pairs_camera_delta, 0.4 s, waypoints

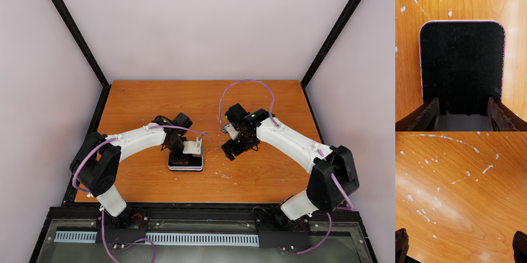R 160 76 816, -6 43 90, 84 -47 28, 87. L -54 114 867, 28 52 80, 0 84 -54, 42. Camera 857, -2 -52 -85

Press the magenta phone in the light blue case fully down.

R: rotation rx=-0.1 ry=+0.0 rz=+0.0 grip=+1 | L: position x=-22 y=+28 z=+14 rotation rx=-4.1 ry=-5.3 rz=+2.9 grip=-1
